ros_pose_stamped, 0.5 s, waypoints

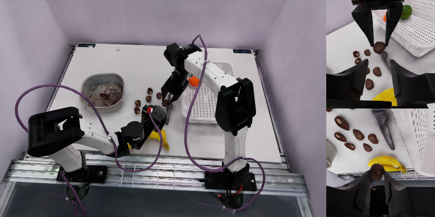R 301 -39 135, 1 21 -98, -49 -85 -19, 30. L 247 -8 130, 88 -48 -4, -48 -85 -23, 50. Camera -164 -49 821, 52 3 -85, 5 -100 -1
right_pose: {position: {x: 0.3010, y: -0.0386, z: 0.1346}, orientation: {x: -0.962, y: 0.250, z: 0.023, w: 0.104}}
right_gripper: {position: 0.0296}
left_pose: {position: {x: 0.2465, y: -0.0084, z: 0.1298}, orientation: {x: 0.673, y: -0.258, z: 0.687, w: 0.094}}
left_gripper: {position: 0.0497}

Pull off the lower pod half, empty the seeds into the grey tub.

right_pose: {position: {x: 0.3004, y: -0.0403, z: 0.1361}, orientation: {x: -0.963, y: 0.248, z: 0.021, w: 0.103}}
right_gripper: {position: 0.0250}
left_pose: {position: {x: 0.2473, y: -0.0084, z: 0.1340}, orientation: {x: 0.667, y: -0.256, z: 0.692, w: 0.099}}
left_gripper: {position: 0.0499}
